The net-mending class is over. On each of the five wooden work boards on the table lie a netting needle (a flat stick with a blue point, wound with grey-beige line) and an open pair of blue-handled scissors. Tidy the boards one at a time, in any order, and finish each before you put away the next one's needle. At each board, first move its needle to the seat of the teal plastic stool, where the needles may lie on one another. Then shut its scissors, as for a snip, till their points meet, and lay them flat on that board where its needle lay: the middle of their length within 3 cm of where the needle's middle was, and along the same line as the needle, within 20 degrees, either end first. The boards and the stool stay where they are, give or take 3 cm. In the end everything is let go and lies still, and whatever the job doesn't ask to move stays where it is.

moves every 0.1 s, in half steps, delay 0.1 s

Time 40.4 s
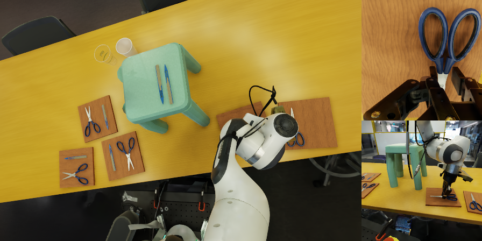C576 R528736257486599494527498404023e486597185

R500516489
R500506500
R502500505
R502500505
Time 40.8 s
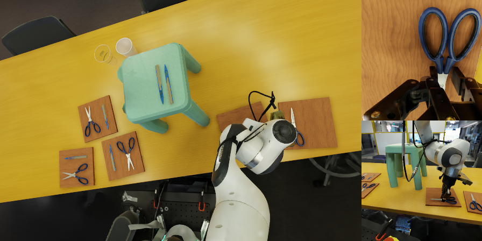C576 R528738255486599494527498404023e487596184

R502500505
R502500505
R502500505
R502498505
hold
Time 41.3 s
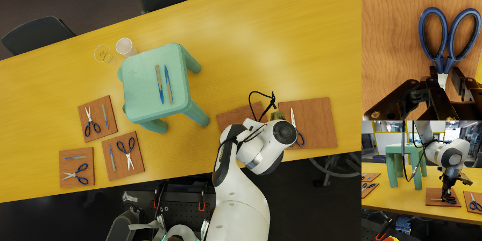C576 R528738256486599496527500404023e487596184

hold
R497500503
hold
hold
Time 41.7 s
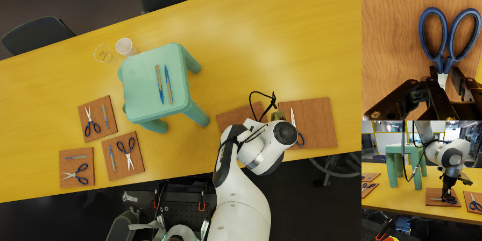C576 R528738256486599496527500404023e487596184

hold
hold
hold
R502500501499500502520
R500500500499500502520
